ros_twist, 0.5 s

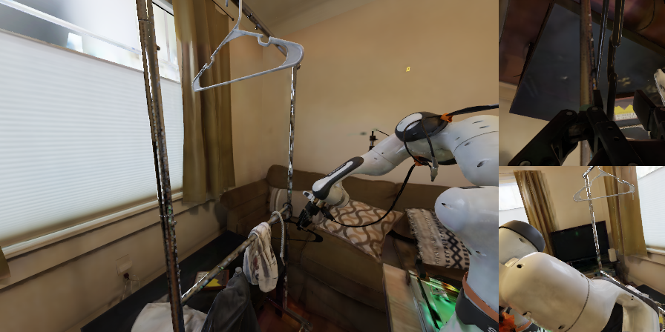R 532 -336 288, 43 25 -86, -47 88 2, 38. Camera 265 509 801, 59 -79 -18, -80 -59 0

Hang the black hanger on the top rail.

twist: {linear: {x: 0.000, y: -0.001, z: 0.000}, angular: {x: 0.00, y: 0.00, z: 0.00}}
gripper: {position: 0.000}
